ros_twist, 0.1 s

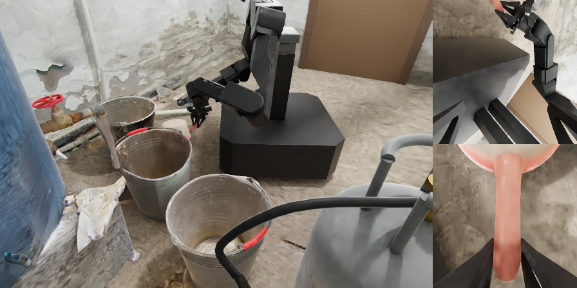R 455 -69 115, 18 56 -81, 83 -52 -18, 31. L 379 168 394, -19 -76 -62, 29 -65 71, 99. Base. Camera 272 1354 956, 3 -82 -56, -100 -4 0

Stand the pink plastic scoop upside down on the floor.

right_twist: {linear: {x: 0.066, y: 0.006, z: -0.139}, angular: {x: -0.45, y: -0.28, z: 0.18}}
right_gripper: {position: 0.000}
left_twist: {linear: {x: 0.011, y: 0.062, z: -0.002}, angular: {x: 0.28, y: 0.06, z: 0.01}}
left_gripper: {position: 0.100}
cmd_vel: {linear: {x: 0.000, y: 0.000}, angular: {z: 0.00}}
